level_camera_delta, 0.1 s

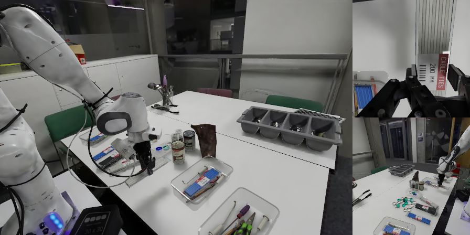R -164 508 587, 2 100 1, -68 0 73, 48. Camera 627, -3 41 91, 100 7 0

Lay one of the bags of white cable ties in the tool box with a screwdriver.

R538499466499498502460
